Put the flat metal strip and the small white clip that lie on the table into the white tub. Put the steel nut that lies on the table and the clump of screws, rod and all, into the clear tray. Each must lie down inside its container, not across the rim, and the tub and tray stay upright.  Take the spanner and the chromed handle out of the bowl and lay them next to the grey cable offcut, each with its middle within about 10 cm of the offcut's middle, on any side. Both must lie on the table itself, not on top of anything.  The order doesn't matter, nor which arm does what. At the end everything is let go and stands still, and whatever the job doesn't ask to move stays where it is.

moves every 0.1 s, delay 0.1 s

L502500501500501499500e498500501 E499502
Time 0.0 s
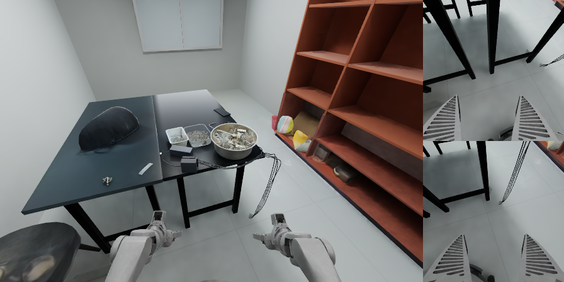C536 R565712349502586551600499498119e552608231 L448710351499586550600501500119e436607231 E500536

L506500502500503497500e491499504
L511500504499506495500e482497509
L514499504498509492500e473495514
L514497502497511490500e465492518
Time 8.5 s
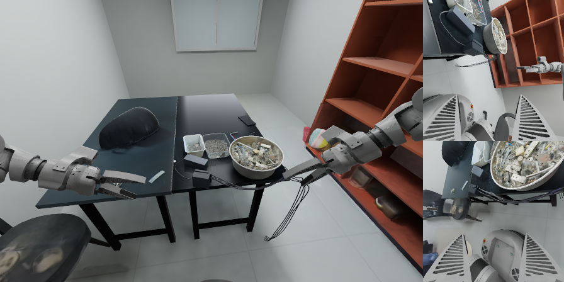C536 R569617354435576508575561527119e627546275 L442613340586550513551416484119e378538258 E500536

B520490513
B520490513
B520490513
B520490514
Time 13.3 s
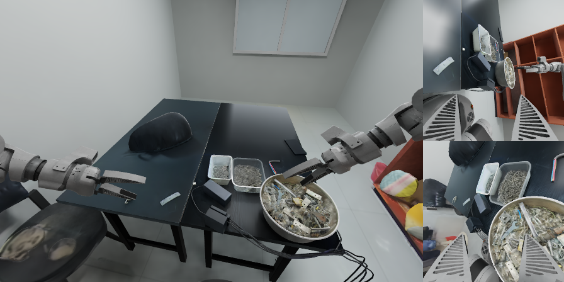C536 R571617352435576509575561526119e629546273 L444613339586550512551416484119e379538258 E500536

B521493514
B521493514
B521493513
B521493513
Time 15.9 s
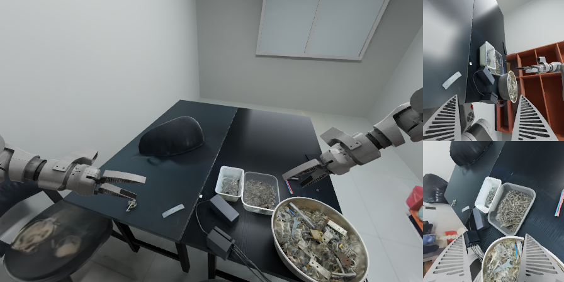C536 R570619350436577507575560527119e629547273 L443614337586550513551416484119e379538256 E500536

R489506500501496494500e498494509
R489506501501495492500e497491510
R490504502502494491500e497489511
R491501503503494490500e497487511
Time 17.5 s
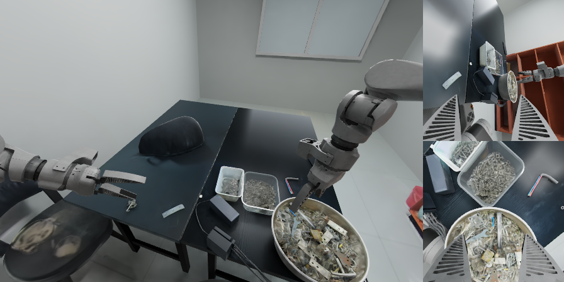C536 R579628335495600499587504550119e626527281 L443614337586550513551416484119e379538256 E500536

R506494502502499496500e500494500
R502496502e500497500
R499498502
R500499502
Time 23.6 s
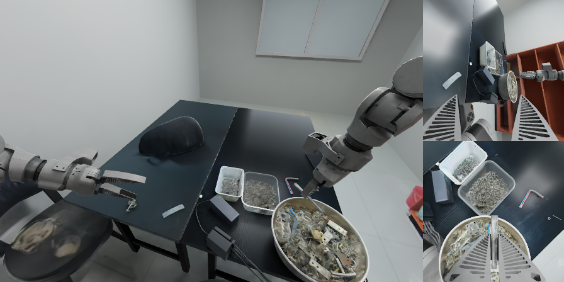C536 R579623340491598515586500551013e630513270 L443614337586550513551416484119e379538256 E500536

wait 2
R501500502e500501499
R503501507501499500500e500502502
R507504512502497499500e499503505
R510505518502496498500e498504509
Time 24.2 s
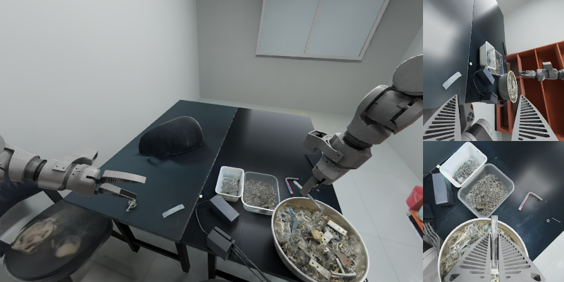C536 R579623343490598517585499552013e630513271 L443614337586550513551416484119e379538256 E500536

R511506524502496497500e496506513
R514510525501495497500e495508516
R516513525501494497500e495510516
R517514527501494496500e494512518
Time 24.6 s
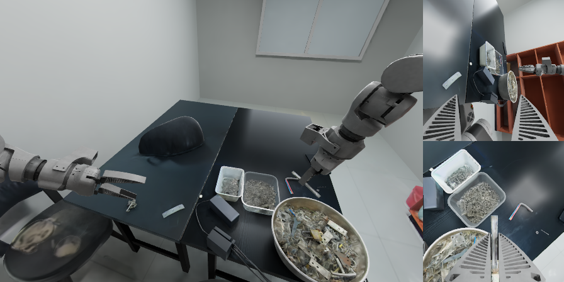C536 R583623355492597521581494558013e628515276 L443614337586550513551416484119e379538256 E500536

R517515528500494496500e492515520
R517517526499494496500e492518521
R518520522498495496500e491520520
R518523519497495496500e491523519
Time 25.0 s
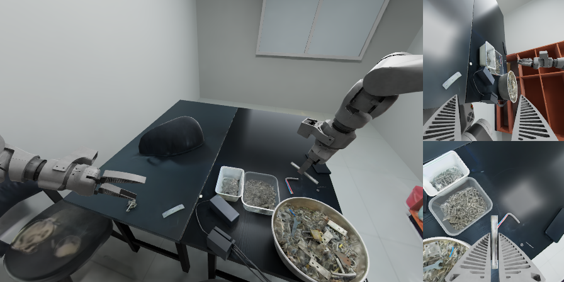C536 R589625370494597524575488565013e625520283 L443614337586550513551416484119e379538256 E500536

R518524516497496496500e490525517
R518527511496497496500e490527515
R519527507495498496500e490528514
R519529501494499497500e490528511
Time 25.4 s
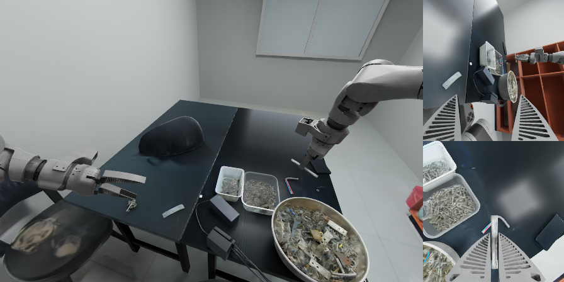C536 R595630381498597523570485569013e621529290 L443614337586550513551416484119e379538256 E500536

R519530497493500498500e491528509
R519529494493500498500e491527507
R518529490494501498500e492526504
R516527488494502498500e493524502
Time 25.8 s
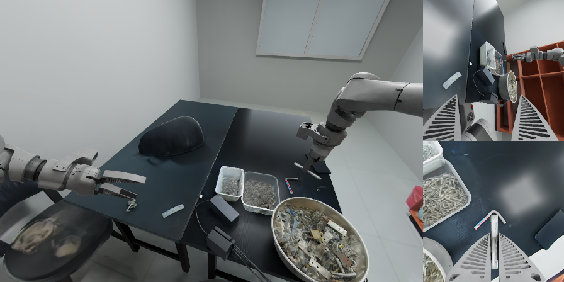C536 R602638383500599517570488571013e617539294 L443614337586550513551416484119e379538256 E500536

R515525486494502498500e494521502
R512521487495502499500e495517501
R510516489496502499500e497513500
R507511492497501499500e498508500
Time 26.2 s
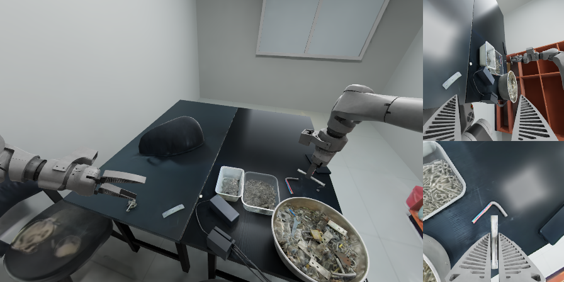C536 R607644380501599511571491570013e615546294 L443614337586550513551416484119e379538256 E500536

R504507494e499504500
R503504498
R502503499
R502502499
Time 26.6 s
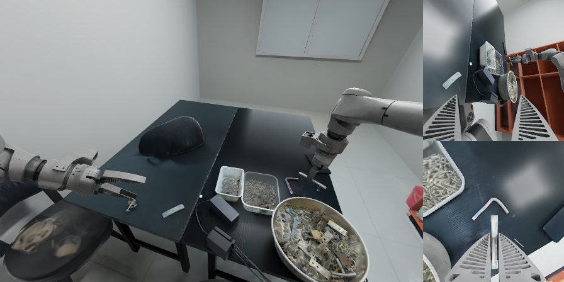C536 R608646378502600509572492569013e615548294 L443614337586550513551416484119e379538256 E500536

R502502499
R501502499
hold
hold
hold
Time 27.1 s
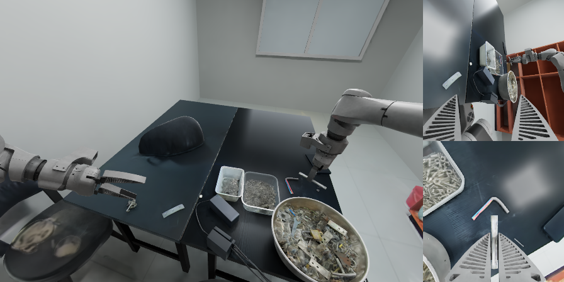C536 R608647378502600509572492569013e614548294 L443614337586550513551416484119e379538256 E500536

hold
R501506500
R501512501
R500515501
R499516500
R498516500
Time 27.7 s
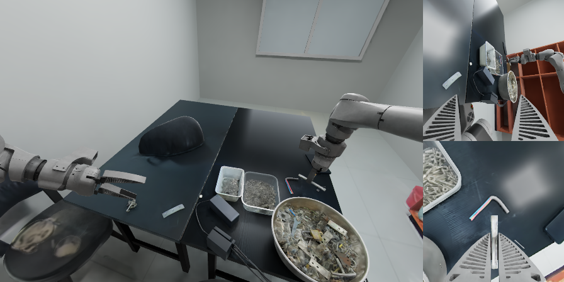C536 R609651378503600509571492569013e614550295 L443614337586550513551416484119e379538256 E500536

R498516500
R498510500
R499510499
R499512501
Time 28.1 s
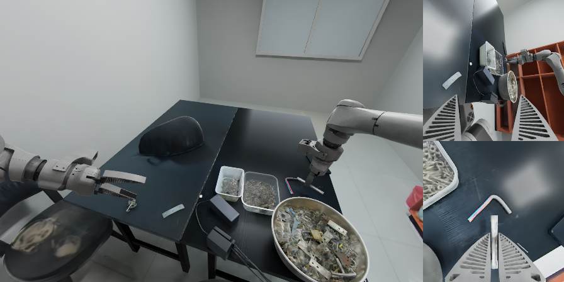C536 R609656378503600509571492570013e612553295 L443614337586550513551416484119e379538256 E500536

R498514500500501500500
R498513500
R499513499
R499511500
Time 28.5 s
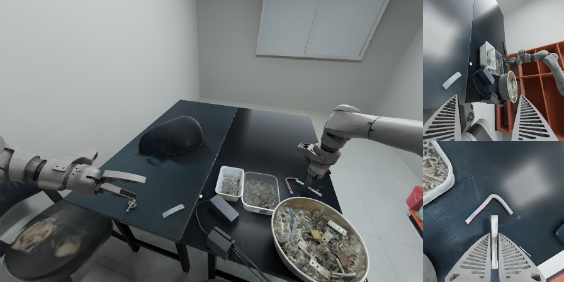C536 R609661379503600509572491569013e611555295 L443614337586550513551416484119e379538256 E500536

R498510500
R498509500
R498506500
R498505500e500497501
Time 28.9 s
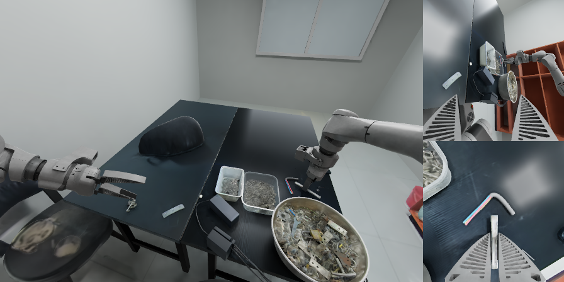C536 R609664379503600509572491569013e610557295 L443614337586550513551416484119e379538256 E500536

R498504500
R500498505501500500514
R500498503501500500514
R500499502501500500509
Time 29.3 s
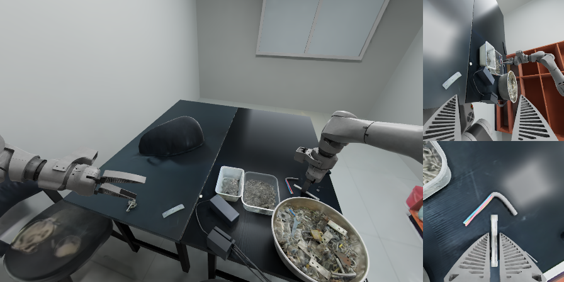C536 R608666378503600509572491569020e610556296 L443614337586550513551416484119e379538256 E500536

hold
hold
hold
hold
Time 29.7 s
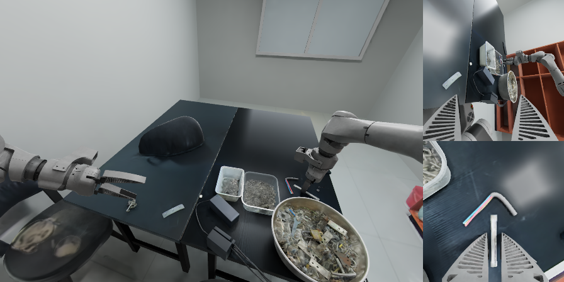C536 R608666378503599510572491569025e610556295 L443614337586550513551416484119e379538256 E500536

R500493501
R500487501
R500485499
R501487498
R501493498
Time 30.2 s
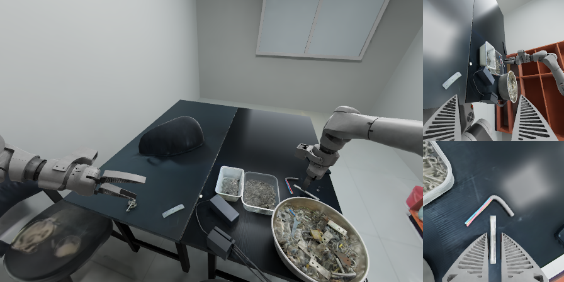C536 R608661379503599510572491569025e611554295 L443614337586550513551416484119e379538256 E500536

R502498499
R502500498
R502501498
R502501498
R502501498
R502501499
R500500499
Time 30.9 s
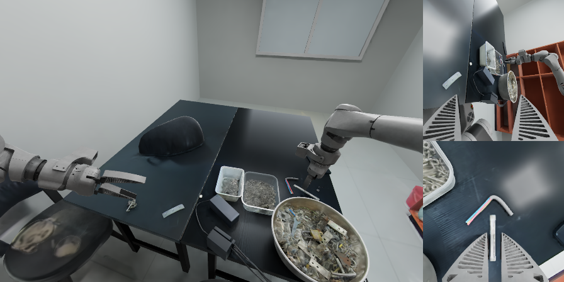C536 R608660379503599510572491569025e612553295 L443614337586550513551416484119e379538256 E500536

hold
hold
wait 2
R501501502e499500501
R506502505500498501500e498500502
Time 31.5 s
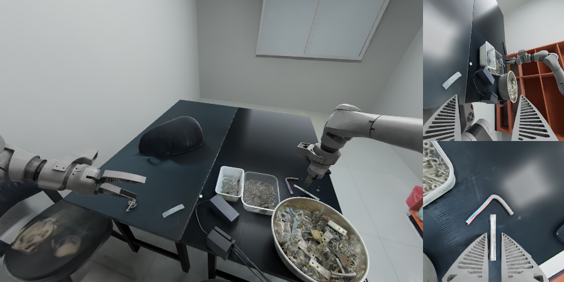C536 R608660379503599510572491569025e612553295 L443614337586550513551416484119e379538256 E500536

R511502508499495503500e497499504
R517500509499493503500e496498505
R522497507498491502500e495498506
R525496501497491501500e495498506
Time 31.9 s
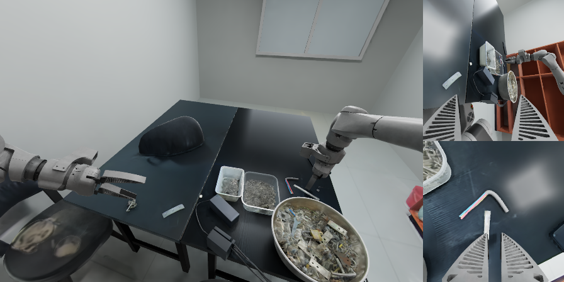C536 R614661380500600507566495575025e610553297 L443614337586550513551416484119e379538256 E500536

R525494497496491500500e495498505
R522493495496492499500e496498505
R514494497498495499500e498498503
R505497500e499499501
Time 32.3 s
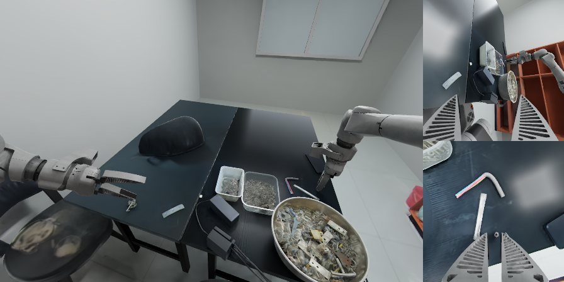C536 R624659378500600501557499582025e609552298 L443614337586550513551416484119e379538256 E500536

hold
hold
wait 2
R501506500500499501496
R501512501500498501500
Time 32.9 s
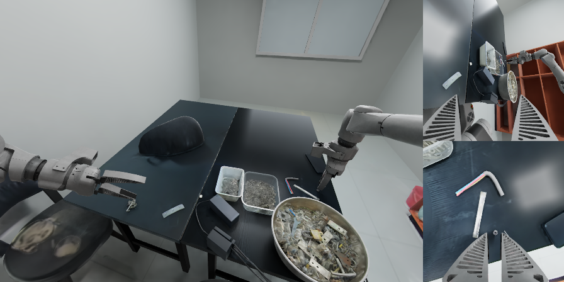C536 R625659378500600501556499583025e608552299 L443614337586550513551416484119e379538256 E500536

R498516500499497500500
R497517500499497500500
R497517500499497501500
R498513500
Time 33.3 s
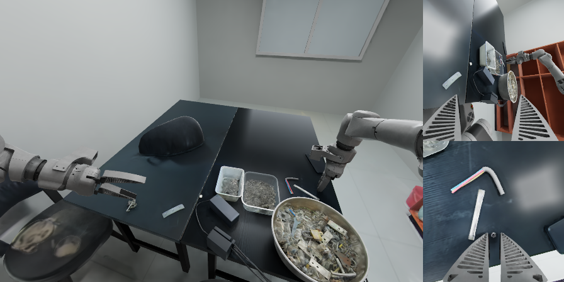C536 R625664379499600501553500584022e605556300 L443614337586550513551416484119e379538256 E500536

R497509499
R497505499500499500495e502499499
R498502499500500500495e504497498
R497500501500500500492
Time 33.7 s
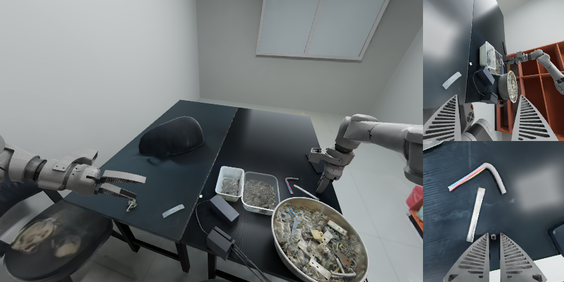C536 R625667379499600501552500585018e602558301 L443614337586550513551416484119e379538256 E500536

R497501500500500501492
R497501500500500501494
R499501500500500500495
R499501500500500500495
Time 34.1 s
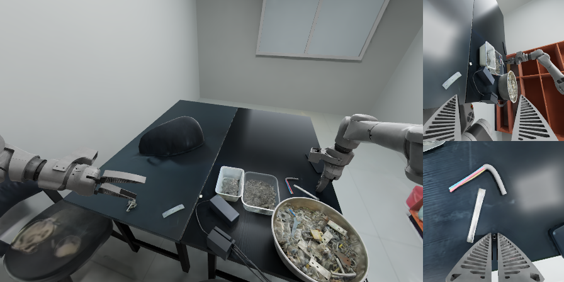C536 R625667379499600501552500585009e602558301 L443614337586550513551416484119e379538256 E500536

R500501500500500500495
R500501500500500500495
R500495500500500500506
R500489500
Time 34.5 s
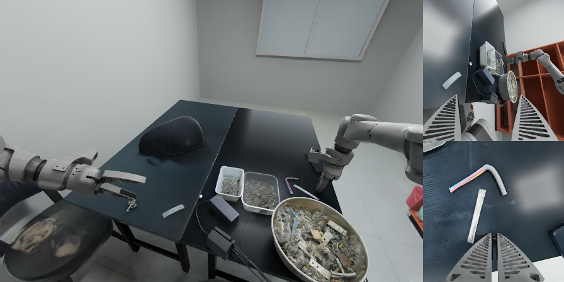C536 R625667379499600500552500585008e602557301 L443614337586550513551416484119e379538256 E500536

R501484501
R502483502
R502483501
R502483501
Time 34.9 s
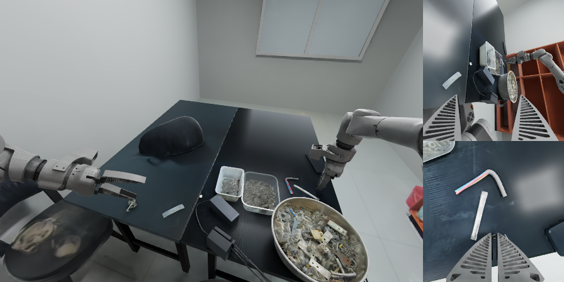C536 R624662379499600500552500585008e606553300 L443614337586550513551416484119e379538256 E500536

R503485501
R503485501
R503484501
R502483501
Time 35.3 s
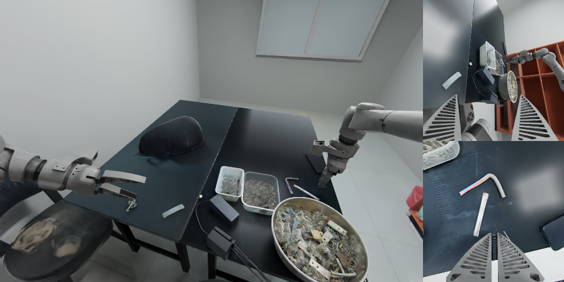C536 R624656379499600500552500585008e609550299 L443614337586550513551416484119e379538256 E500536

R502483501e507483499
R502483501e506483500
R500478509
R500484504
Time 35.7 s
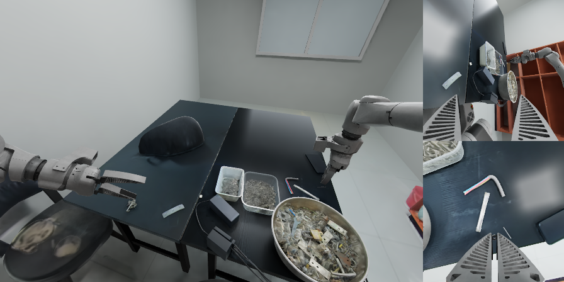C536 R625650378499600500552501585008e611545299 L443614337586550513551416484119e379538256 E500536

R501492501
R502496501
R502498500
R502499500
